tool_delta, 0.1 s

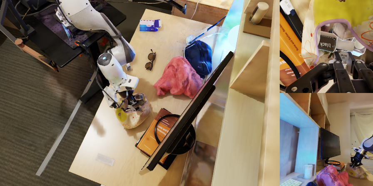R -30 1057 456, 37 89 -27, -38 41 83, 17. Camera 1138, -1 89 45, 100 1 0

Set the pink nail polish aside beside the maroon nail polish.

R499500497501499500490
